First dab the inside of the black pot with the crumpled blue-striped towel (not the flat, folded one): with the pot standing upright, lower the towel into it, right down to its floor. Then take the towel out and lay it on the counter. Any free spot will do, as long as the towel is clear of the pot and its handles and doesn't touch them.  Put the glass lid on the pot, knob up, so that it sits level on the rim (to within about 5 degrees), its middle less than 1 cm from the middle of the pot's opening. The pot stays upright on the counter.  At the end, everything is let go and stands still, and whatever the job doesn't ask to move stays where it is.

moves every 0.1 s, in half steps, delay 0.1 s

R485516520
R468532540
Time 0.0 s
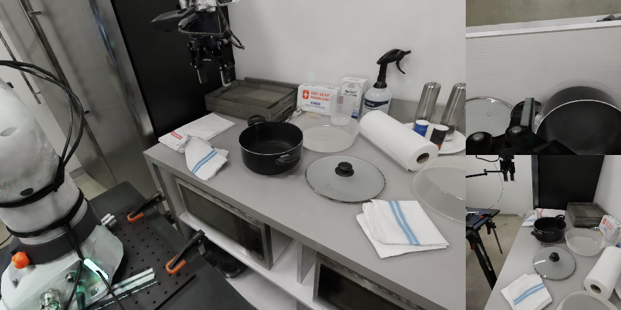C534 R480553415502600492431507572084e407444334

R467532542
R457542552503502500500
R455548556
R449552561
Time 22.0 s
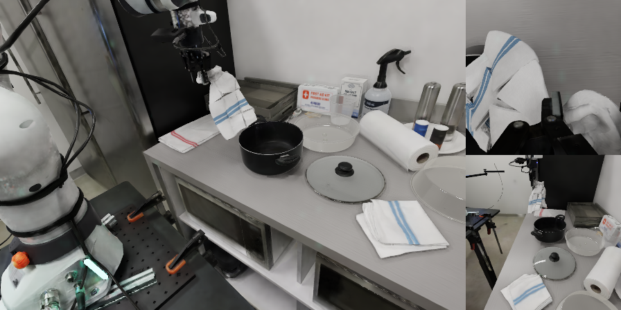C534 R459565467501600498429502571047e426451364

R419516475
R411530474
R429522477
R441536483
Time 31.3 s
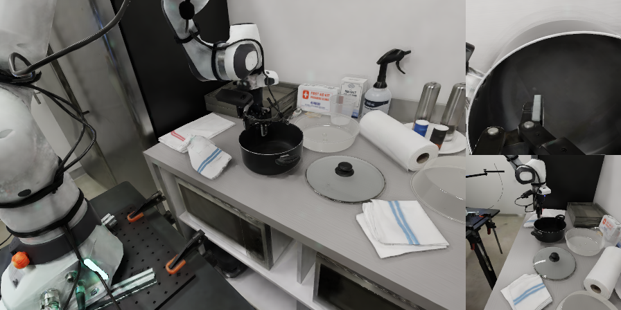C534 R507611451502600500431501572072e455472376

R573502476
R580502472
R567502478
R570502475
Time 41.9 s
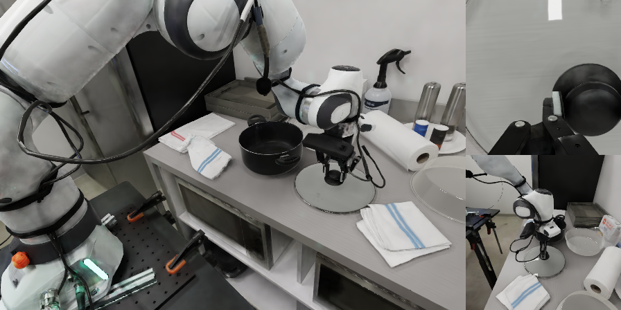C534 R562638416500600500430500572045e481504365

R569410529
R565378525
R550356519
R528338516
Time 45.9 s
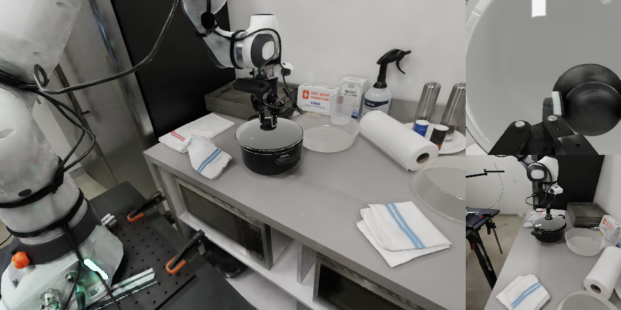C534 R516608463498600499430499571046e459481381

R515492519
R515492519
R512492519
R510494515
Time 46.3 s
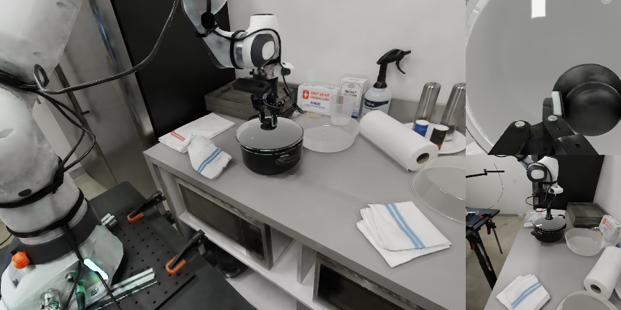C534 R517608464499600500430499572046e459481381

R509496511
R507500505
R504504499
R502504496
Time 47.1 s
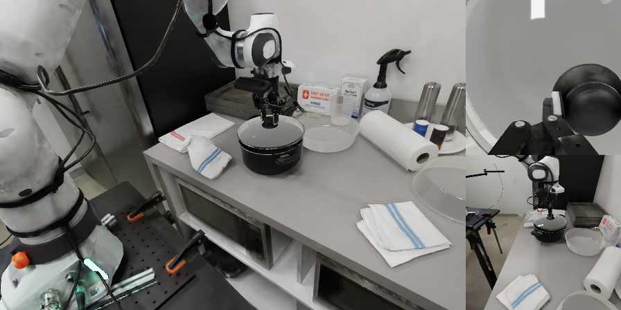C534 R518608465500600500430500572046e459482382

R498496497
R498498497
R498498497
R498504497
R498508497
R499514496
R498518497
R498522497
R499524498
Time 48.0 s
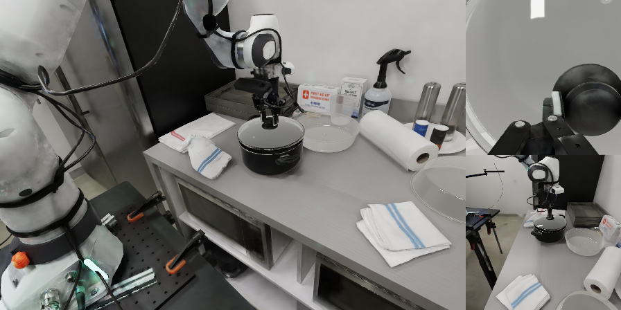C534 R518609465499600499430500572046e459483382

R500524500
R501524502
R504518505
R503514508
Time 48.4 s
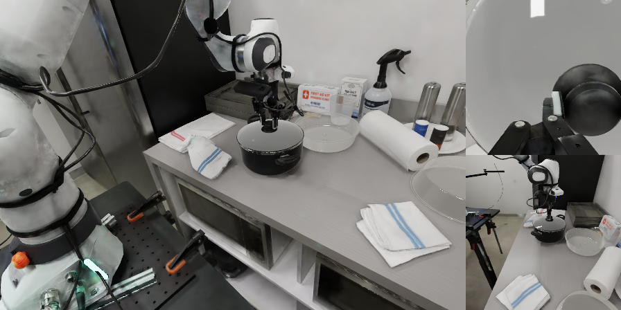C534 R517612464498600498430500572046e459484382

R505508509
R506506511
R505506509
R505508509
R505508506
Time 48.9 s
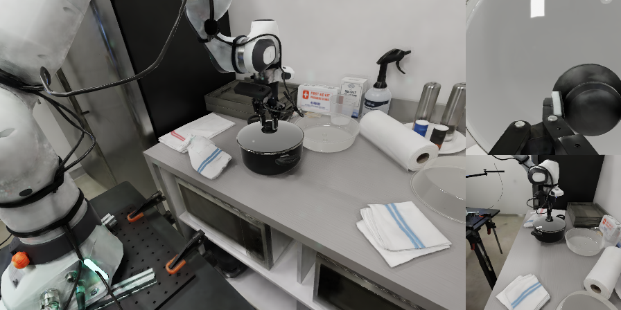C534 R517612464499600499430500572046e459484383

R502506503
R502506503
R501504502
R500504500
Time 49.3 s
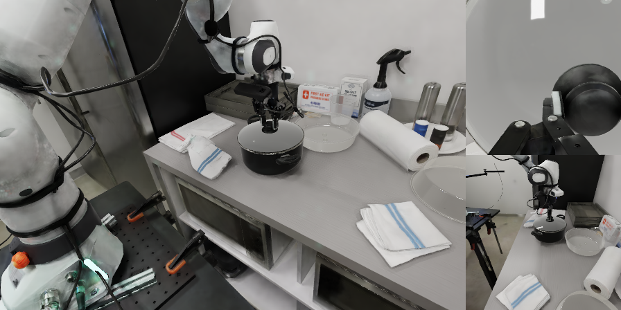C534 R518612465500600500430500572046e460484383

hold
R499504498
R499504498
R499504498
R499504498
R499504498
R499504498
R499504498
R499504498
R499504498
R499504498
R499504498
R499504498
R499504498
R499502498500500500526
R499502498500500500526
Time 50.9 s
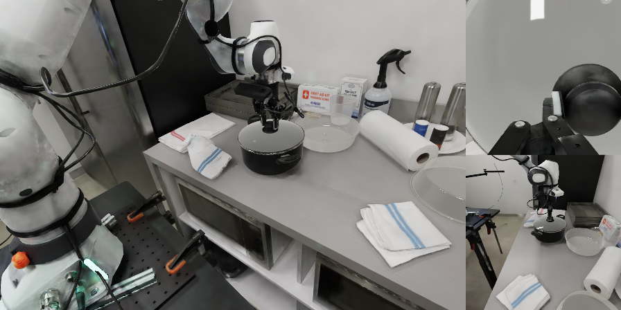C534 R518613465500600500430500572046e460485383

R499502498500500500526
R499498498500500500520
R501488502500500500511
R501482502
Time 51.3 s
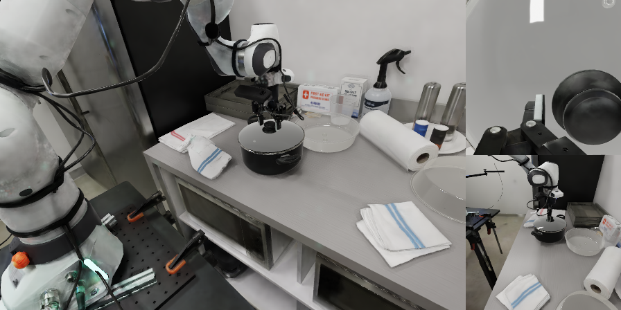C534 R517614464499600500430500572072e460485383

R501458502
R500436500
R492402493
R484374487
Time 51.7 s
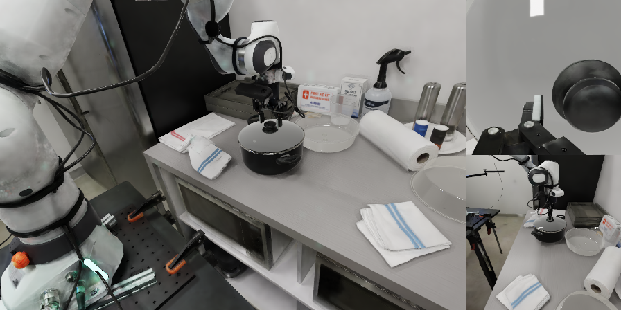C534 R519610466501600501430500572072e459483382

R471362477497500502509
R460362468498500504509
R453386463497500505511
R453408460498500507500
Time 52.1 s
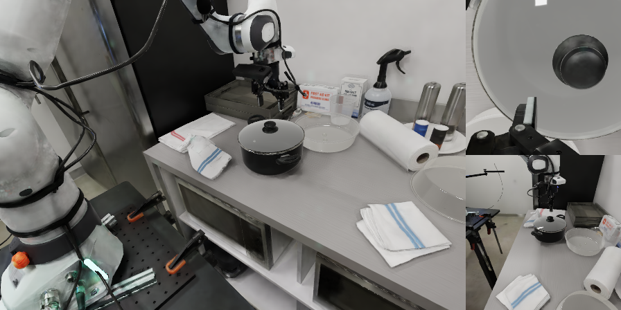C534 R520595466503600501430501572081e456476379

R460442465498500507500
R465466472499500508500
R469482476499500508500
R472486481499500508500
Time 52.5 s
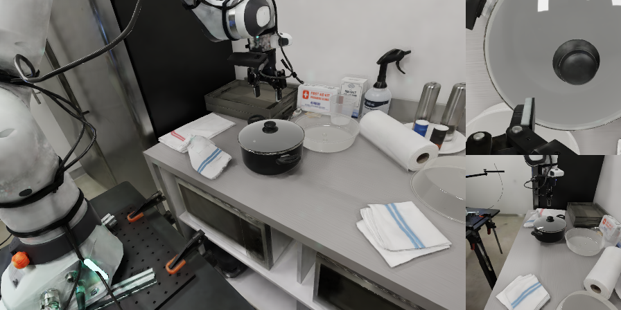C534 R517587463503600500430502572084e452470376

R475486484499500508500
R474482487499500508500
R480482488
R485484491
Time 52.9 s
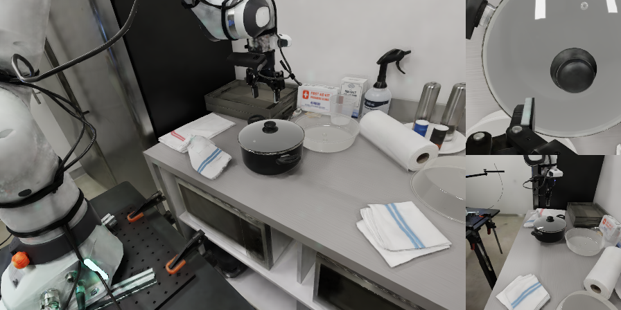C534 R515587462500600500431500572084e452469375

R492490493
R498498497
hold
R501506502
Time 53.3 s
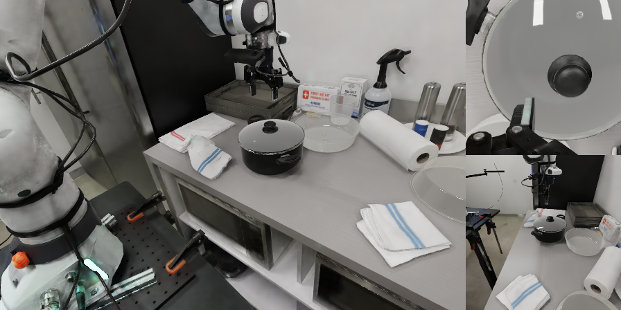C534 R514585461499600500430500572084e451468374

R502506503
R504504505
R504504505
R504504505
R504504505
R504504505
R504504505
R504502505
R504502505
R505500506
R505500506
R504500505
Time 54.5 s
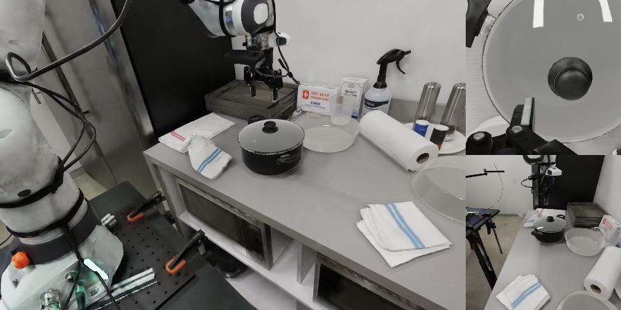C534 R514585461499600499430500572084e451468374

R502500503
hold
hold
hold
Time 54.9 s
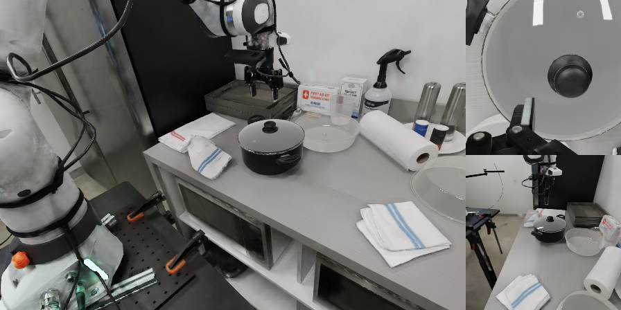C534 R514585461499600500430500572084e451468374

hold
hold
hold
hold
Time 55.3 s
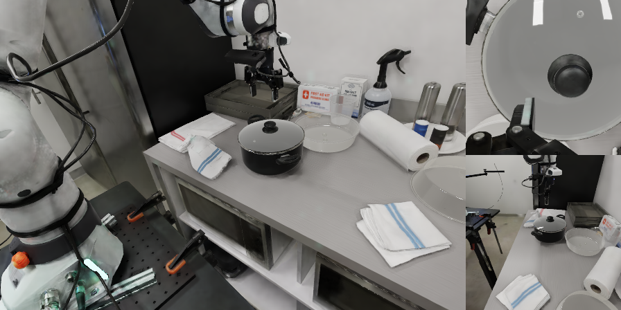C534 R514585461499600500430499572084e451468374

hold
hold
hold
hold
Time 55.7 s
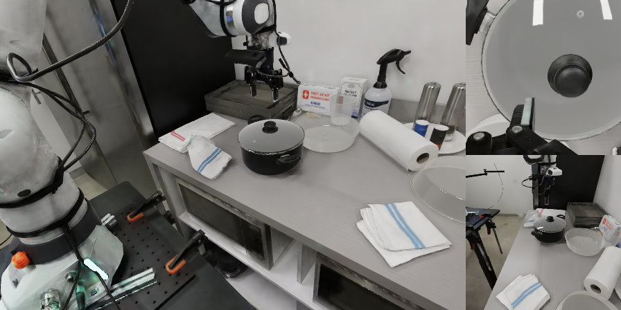C534 R514585461499600500430499572084e451468374

hold
hold
hold
hold
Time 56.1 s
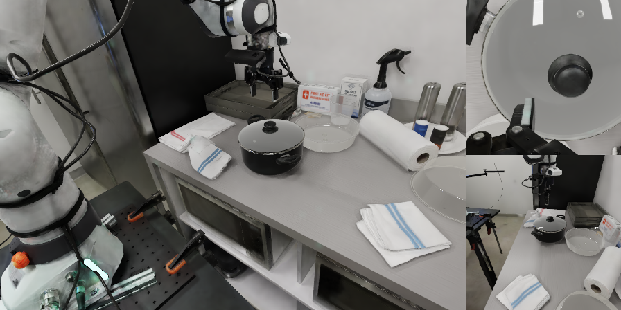C534 R514585461499600500430499572084e451468374

done
